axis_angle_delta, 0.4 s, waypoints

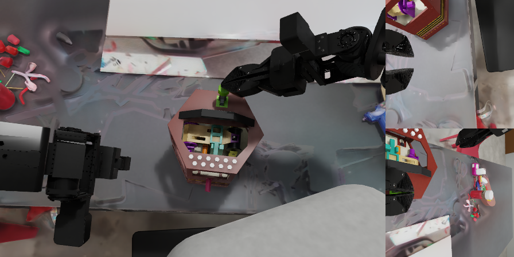R 450 -29 287, 13 77 -63, 99 -16 2, 0. L 310 214 224, 20 -5 -98, 17 99 -1, 18. Camera 151 56 914, 31 -2 -95, -5 -100 0

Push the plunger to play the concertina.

right position: -0.4 -0.3 -2.2; rotation: -0.76 0.65 -0.09 1.2
left position: 0.0 0.0 0.0; gripper: 1.8
